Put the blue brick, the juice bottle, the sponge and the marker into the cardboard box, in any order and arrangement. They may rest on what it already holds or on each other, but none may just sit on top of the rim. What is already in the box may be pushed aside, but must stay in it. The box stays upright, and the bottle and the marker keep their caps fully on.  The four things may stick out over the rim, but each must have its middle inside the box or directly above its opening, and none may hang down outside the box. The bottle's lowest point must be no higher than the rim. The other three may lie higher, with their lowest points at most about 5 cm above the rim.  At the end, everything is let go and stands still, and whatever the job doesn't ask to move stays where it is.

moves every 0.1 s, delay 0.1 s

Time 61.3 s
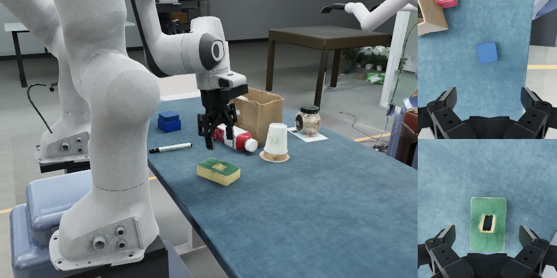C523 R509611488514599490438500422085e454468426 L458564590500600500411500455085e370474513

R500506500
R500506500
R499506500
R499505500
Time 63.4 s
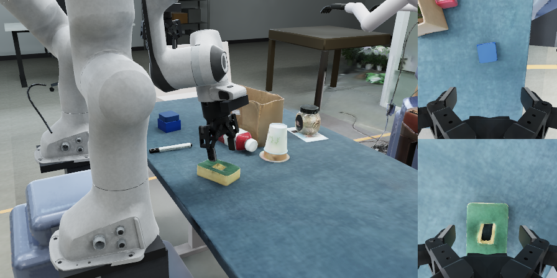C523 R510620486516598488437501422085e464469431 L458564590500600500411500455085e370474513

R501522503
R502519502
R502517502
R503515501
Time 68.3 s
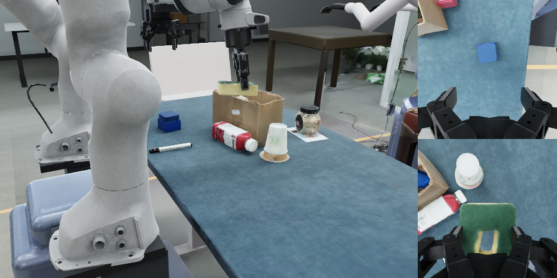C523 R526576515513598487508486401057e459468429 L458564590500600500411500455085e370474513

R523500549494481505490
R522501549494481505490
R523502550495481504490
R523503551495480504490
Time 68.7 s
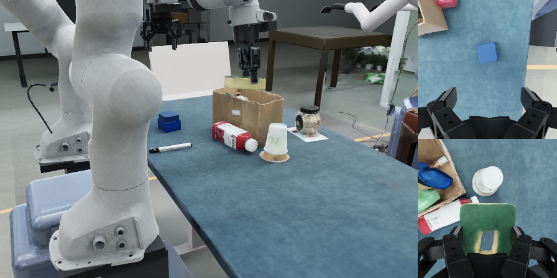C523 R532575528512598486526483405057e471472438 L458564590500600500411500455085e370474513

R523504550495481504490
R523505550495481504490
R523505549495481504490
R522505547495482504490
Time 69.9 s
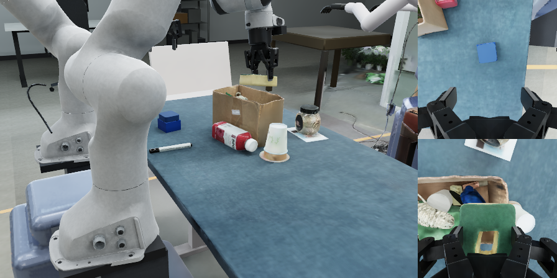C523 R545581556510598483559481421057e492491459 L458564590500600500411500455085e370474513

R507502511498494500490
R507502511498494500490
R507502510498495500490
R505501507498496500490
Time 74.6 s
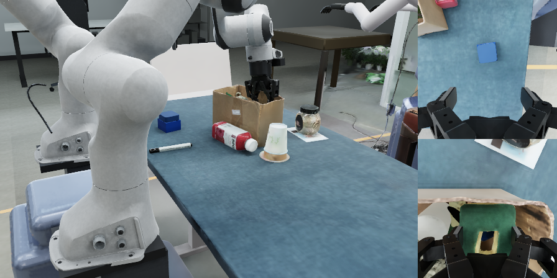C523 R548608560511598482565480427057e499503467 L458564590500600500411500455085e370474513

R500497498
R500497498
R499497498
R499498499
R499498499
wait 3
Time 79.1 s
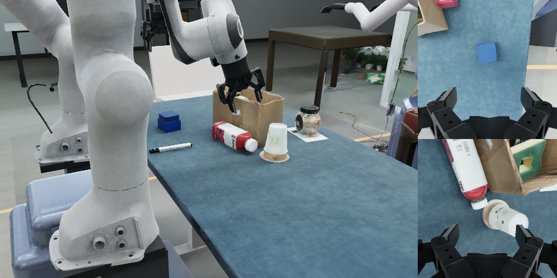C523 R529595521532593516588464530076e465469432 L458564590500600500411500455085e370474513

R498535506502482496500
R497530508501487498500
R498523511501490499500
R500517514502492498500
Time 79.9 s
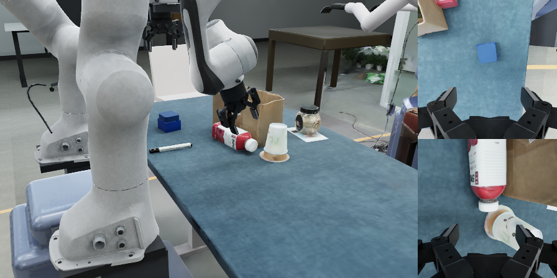C523 R529609519536591523575458550076e478473436 L458564590500600500411500455085e370474513

R500513513502495500500
R500511513502496500500
R500508513502497501500
R500505512502498501500
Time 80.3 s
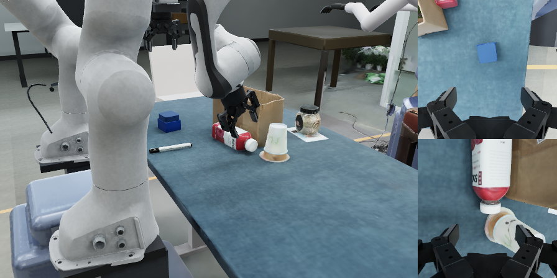C523 R529611519536590524573457553076e481474437 L458564590500600500411500455085e370474513

R500503512
R500503511
R500503511
R500503510
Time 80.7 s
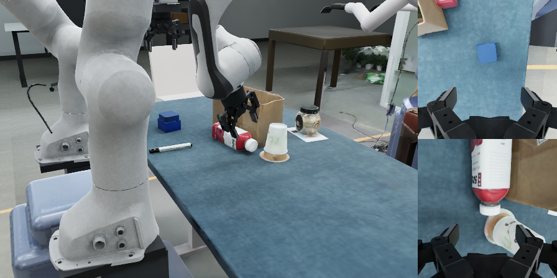C523 R529612520536590525573457553076e482475437 L458564590500600500411500455085e370474513

R500503507
R500502504
hold
hold
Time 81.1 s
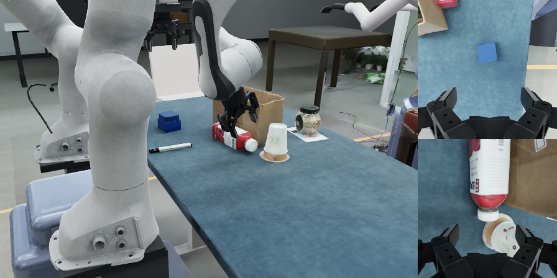C523 R529613523535590526572457554076e484476439 L458564590500600500411500455085e370474513

hold
R500498499
R500498499
R500498499
R500498499
R500498499
R500498499
R500498499
R505510503500500499481
R509520506500500499481
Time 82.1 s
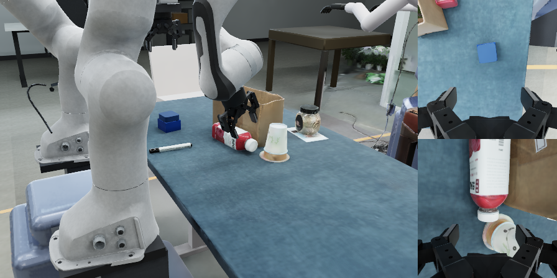C523 R529613523535590526572456554075e484476439 L458564590500600500411500455085e370474513

R512528508500501500482
R510528509
R510530510
R509527511
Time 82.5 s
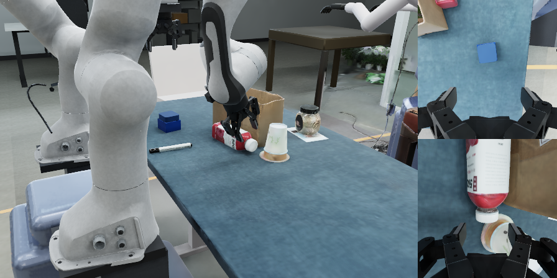C523 R531617523536589527572455553057e488479441 L458564590500600500411500455085e370474513

R509524510
R508521509
R507519508
R506517507
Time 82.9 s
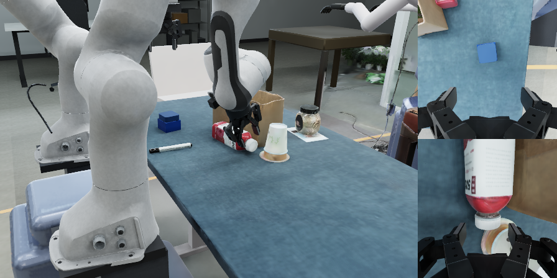C523 R533622525535590527573456553057e493482444 L458564590500600500411500455085e370474513

R506516507
R506515507
R505515506
R504512505
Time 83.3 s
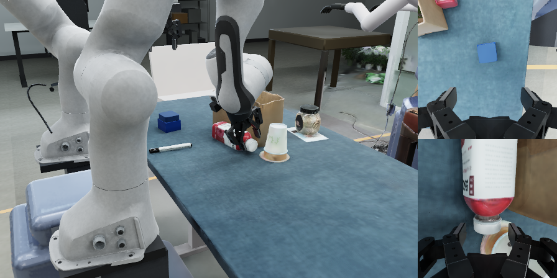C523 R534625526535590527573456553057e496484445 L458564590500600500411500455085e370474513

R503510504
R503508504
R502506504
R502506503
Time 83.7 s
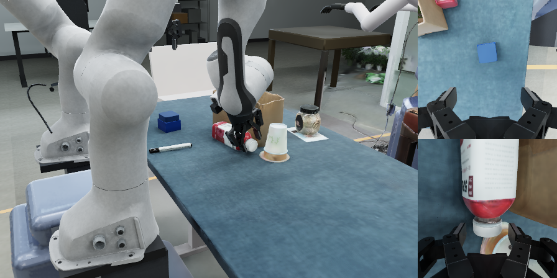C523 R535626526535590527573456553057e497486446 L458564590500600500411500455085e370474513

R501506503
R501505502
R501503501
hold
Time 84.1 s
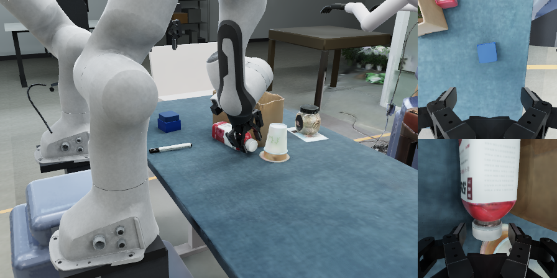C523 R535628527535590526573456553057e498487447 L458564590500600500411500455085e370474513

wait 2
R500498499
R499498499
R499498499
R499498499
R499498499
R499498499
R499498499
R499498499500500500460
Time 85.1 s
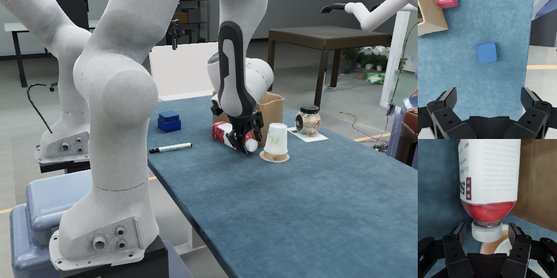C523 R535628527535590526573456553057e498487447 L458564590500600500411500455085e370474513

R499498499500500500460
R499498499500500500460
R499498499500500500460
R499498499500500500462
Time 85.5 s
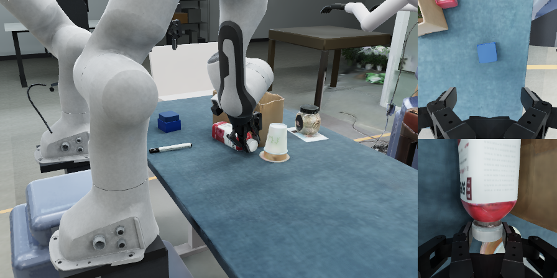C523 R535628527535590526573456553038e498487447 L458564590500600500411500455085e370474513

R499498499500500500462
R499498499500500500462
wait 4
R493498495
R487498490
R481498486
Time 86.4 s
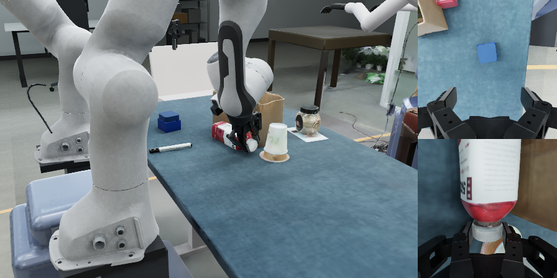C523 R535628527535590526573456553038e498487447 L458564590500600500411500455085e370474513

R478498484
R479497485
R486497489
R490497491
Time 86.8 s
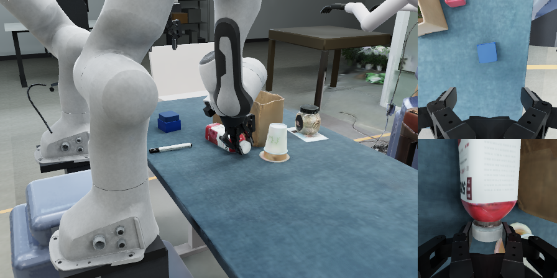C523 R529628523534590526573457553038e495484446 L458564590500600500411500455085e370474513

R493497493
R493498494
R493498494
R493497494
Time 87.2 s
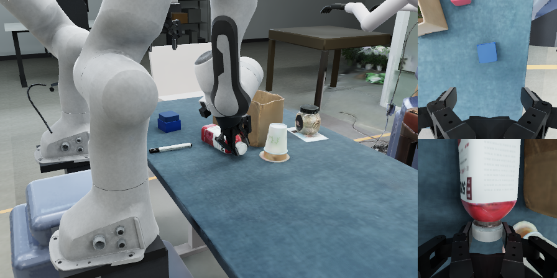C523 R526628520534590526573457553038e493483445 L458564590500600500411500455085e370474513

R494497494
R495497495
R497497497
R500497498
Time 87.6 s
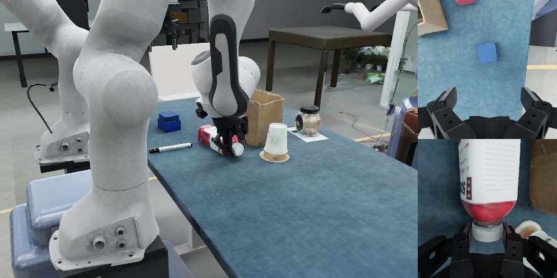C523 R523628519534591526573458554038e492482445 L458564590500600500411500455085e370474513

R502497500
R503497500
R503498501
R503498501
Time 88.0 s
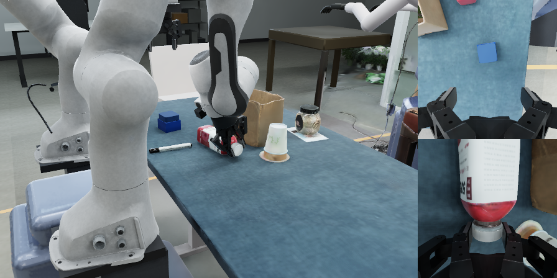C523 R522628518534591526573457554038e492482444 L458564590500600500411500455085e370474513

R503498501
R502498501
R502498500
R502499500
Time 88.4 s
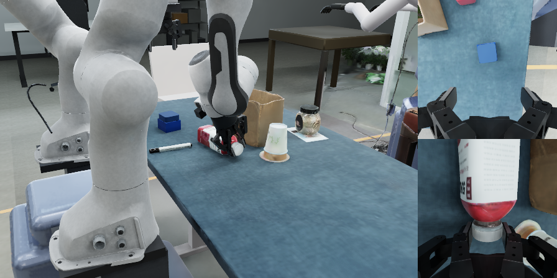C523 R523628518535590526573457553038e492482444 L458564590500600500411500455085e370474513

hold
hold
hold
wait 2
R499500501500500500540
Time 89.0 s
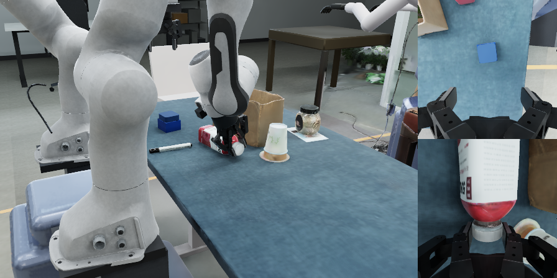C523 R523627518535590526573456553038e492482444 L458564590500600500411500455085e370474513

R499500501500500500540
R499500501500500500540
R499500500499500500539
R499503499499500500525
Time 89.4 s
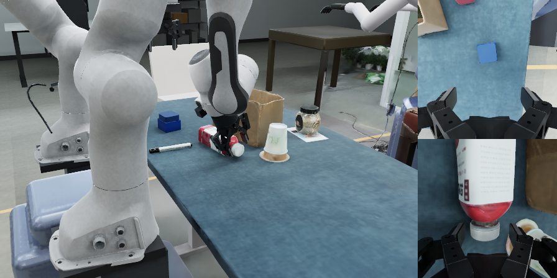C523 R523626519536590527573455553066e491481444 L458564590500600500411500455085e370474513

R498505497499500501512
R498505497
R499505498
R500504499
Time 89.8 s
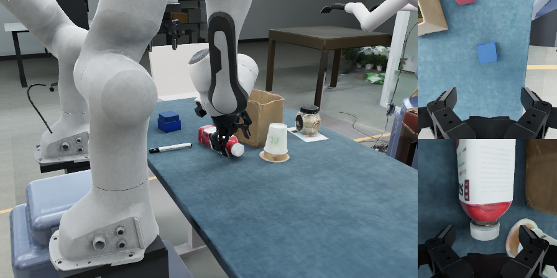C523 R523626519536590526572456553085e491481444 L458564590500600500411500455085e370474513

R500503500
R501503500
R500503500
R500503500
R496503504496499505500
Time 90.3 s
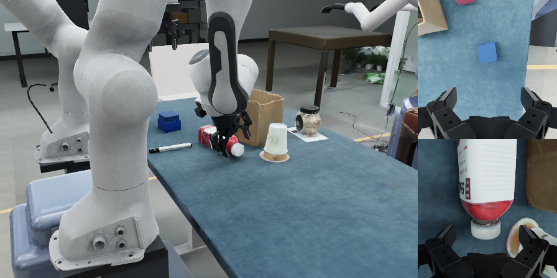C523 R523627518536590526573456553085e491481444 L458564590500600500411500455085e370474513

R495502506495499507500
R493502510493498510500
R493501510494498510500
R489501514492498512500
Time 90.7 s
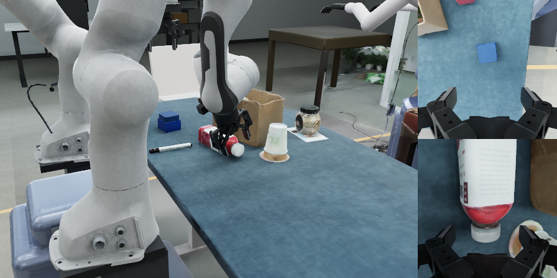C523 R523627519530593520576464555085e491481444 L458564590500600500411500455085e370474513

R487502514494498511500
R482502521491498514500
R479502526490498515500
R479502530491498515500
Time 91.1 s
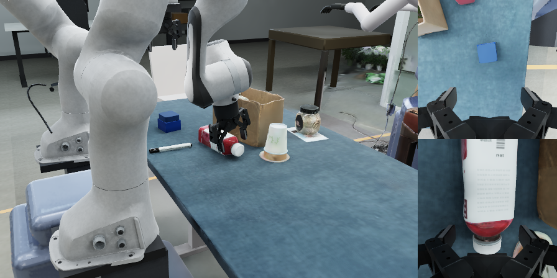C523 R519627523518598511579479558085e491482445 L458564590500600500411500455085e370474513

R483502533493499514500
R489503529496500511500
R492504526497500509500
R494504523499500507500
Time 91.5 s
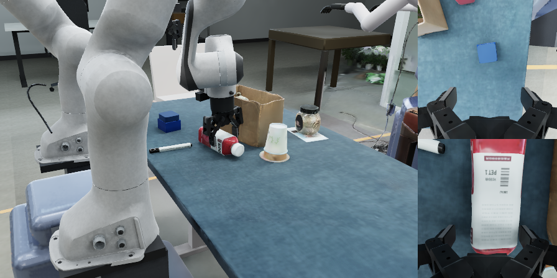C523 R513627529507600502580493560085e495484446 L458564590500600500411500455085e370474513

R495502520499500505500
R495501519500500504500
R496499518500499504500
R495498518500499503500
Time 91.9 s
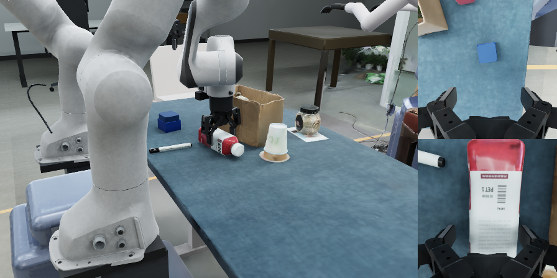C523 R511628532503600500580497559085e498487448 L458564590500600500411500455085e370474513

R495498518500499503500
R495498517
R497499515
R499499512
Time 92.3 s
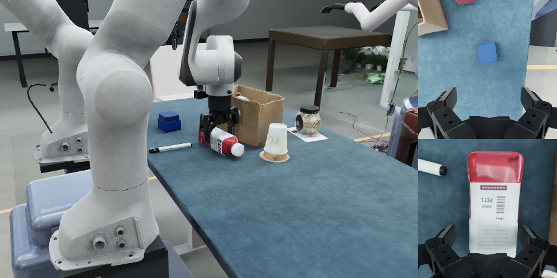C523 R509628535502600499580499560085e498488449 L458564590500600500411500455085e370474513

R500499510
R500498510
R501498510
R501498509
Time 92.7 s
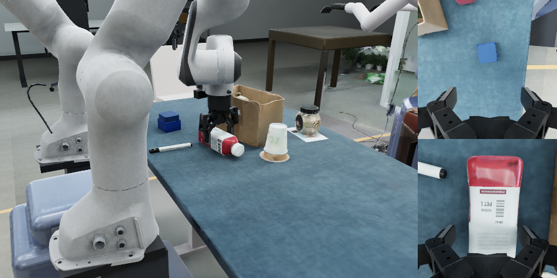C523 R509628536501600500580499560085e499488449 L458564590500600500411500455085e370474513

R500499506
R500500503
hold
hold
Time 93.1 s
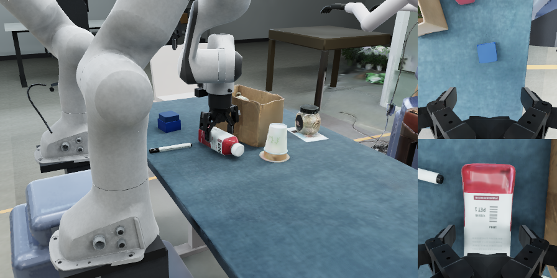C523 R509627538500600500580500560085e499489449 L458564590500600500411500455085e370474513

hold
hold
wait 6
R500499499500500500460
R500499499500500500460
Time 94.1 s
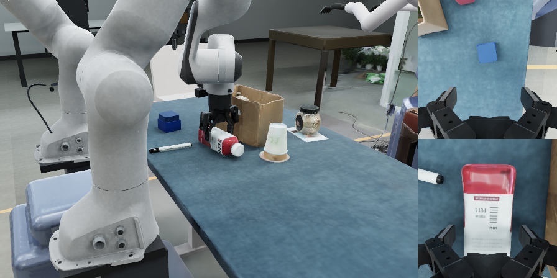C523 R509628538500600500580500560084e500489450 L458564590500600500411500455085e370474513

R500499499500500500460
R500499499500501500460
R500500498500501500460
R500501499500500500460
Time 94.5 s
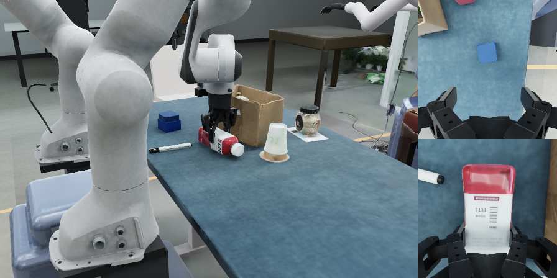C523 R509627538500600500580500560050e500489449 L458564590500600500411500455085e370474513

R500501499500500500460
R500501499500500500460
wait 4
R500479499
R500457499
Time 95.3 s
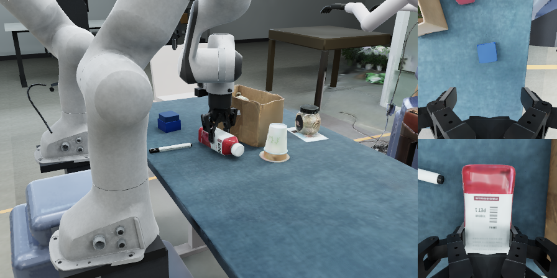C523 R509627538499600500580500560050e499489449 L458564590500600500411500455085e370474513

R502436501500498499490
R506419502500497497490
R511412504500496495490
R513412506499496494490
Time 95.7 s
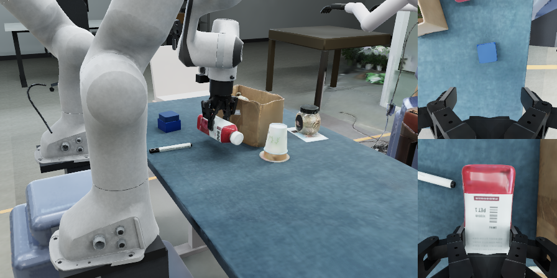C523 R508614539495600501579504561050e496484444 L458564590500600500411500455085e370474513

R517416513499496494490
R520421519499496495490
R526429530500497496490
R531437539501497498490
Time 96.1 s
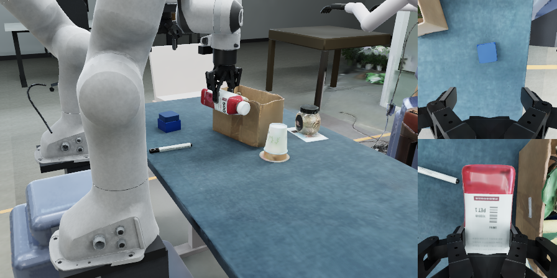C523 R512591542499600499577502564050e486477439 L458564590500600500411500455085e370474513

R533453544
R532469547501497501490
R532483549500497501490
R534496550500497500490
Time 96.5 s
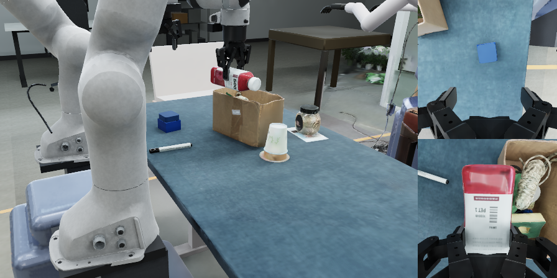C523 R521577551500600500576500565050e488479442 L458564590500600500411500455085e370474513

R535502551
R536504551500497499490
R535511547
R532517543
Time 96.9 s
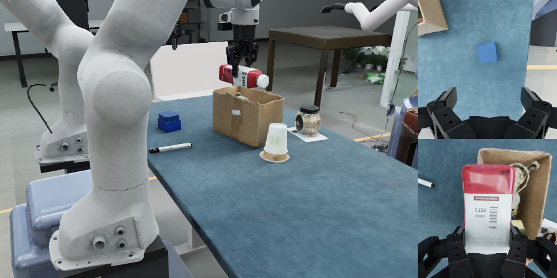C523 R529579563498600500574501567050e497488450 L458564590500600500411500455085e370474513

R529520537
R521521527
R516519519500499497490
R512514512500499497490
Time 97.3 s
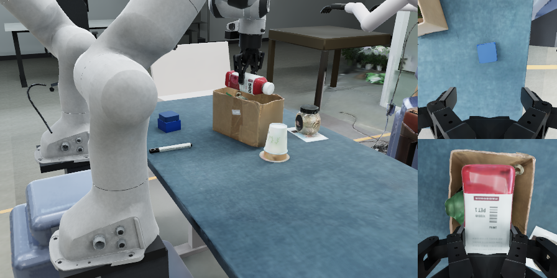C523 R534587571496600500573503568050e503498458 L458564590500600500411500455085e370474513

R510508510500499496490
R510504510501499495490
R510502510501499494490
R510502510501499494490
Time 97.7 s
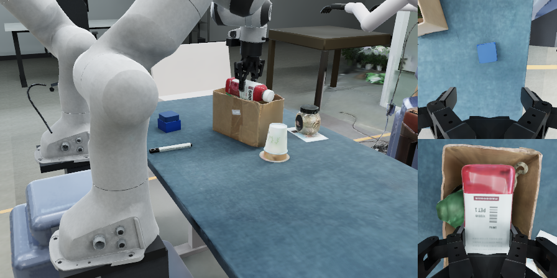C523 R534593571495600499573505568050e504501460 L458564590500600500411500455085e370474513

R509504510501500495490
R509506509501500495490
R509508509501500495490
R509508509501500495490
R509508509501500495490
R509508509501500495490
R509508509501500495490
